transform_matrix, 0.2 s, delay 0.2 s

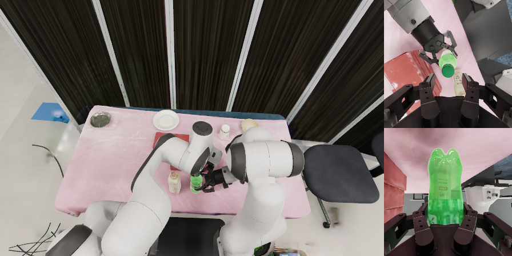R 251 -30 102, -22 91 -34, -97 -23 0, 57. L 250 -29 292, 0 0 -100, -93 37 0, 50. Camera -157 -11 1204, 57 2 -82, 8 -100 3
right matrix: 0.077 -0.972 -0.221 0.251 -0.333 -0.234 0.913 -0.030 -0.940 0.004 -0.342 0.102; gripper: 0.057
left matrix: -0.372 -0.928 0.001 0.250 -0.928 0.372 -0.001 -0.029 0.000 -0.001 -1.000 0.292; gripper: 0.050

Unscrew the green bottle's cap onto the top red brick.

right matrix: 0.076 -0.973 -0.218 0.251 -0.332 -0.230 0.915 -0.030 -0.940 0.003 -0.341 0.100; gripper: 0.017
left matrix: -0.373 -0.928 -0.003 0.250 -0.928 0.373 -0.002 -0.031 0.003 0.002 -1.000 0.272
